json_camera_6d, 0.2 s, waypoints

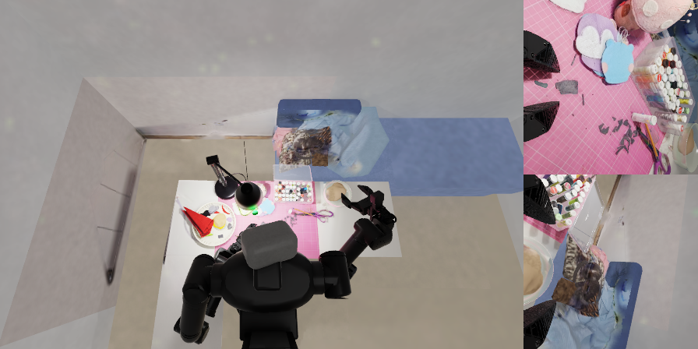R 448 73 1190, -34 -53 78, 91 -40 12, 92. L -17 312 1342, 52 -29 80, 72 66 -23, 37. Camera 1394, -1 -32 -95
{"right": {"position": [0.448, 0.073, 1.190], "rotation": [-0.250, -0.748, -0.614, 0.908, -0.402, 0.120], "gripper": 0.092}, "left": {"position": [-0.017, 0.312, 1.342], "rotation": [0.459, -0.694, -0.555, 0.717, 0.658, -0.230], "gripper": 0.037}}

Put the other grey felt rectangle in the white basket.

{"right": {"position": [0.448, 0.073, 1.190], "rotation": [-0.250, -0.748, -0.614, 0.908, -0.402, 0.120], "gripper": 0.092}, "left": {"position": [-0.007, 0.304, 1.350], "rotation": [0.478, -0.713, -0.513, 0.718, 0.653, -0.239], "gripper": 0.038}}
